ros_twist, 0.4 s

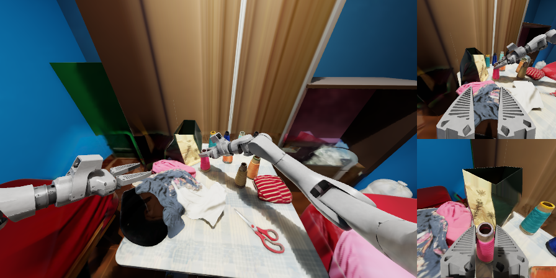R 643 52 147, 52 62 -58, 76 -65 -1, 55. L 403 313 259, 73 -50 -46, -57 -82 0, 76. Base. Camera 45 26 658, 83 -1 -56, -2 -100 0

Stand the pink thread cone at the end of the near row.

right_twist: {linear: {x: -0.006, y: -0.002, z: 0.015}, angular: {x: -0.01, y: 0.01, z: 0.01}}
right_gripper: {position: 0.049}
left_twist: {linear: {x: 0.000, y: 0.000, z: 0.000}, angular: {x: 0.00, y: 0.00, z: 0.00}}
left_gripper: {position: 0.077}
cmd_vel: {linear: {x: 0.000, y: 0.000}, angular: {z: 0.000}}
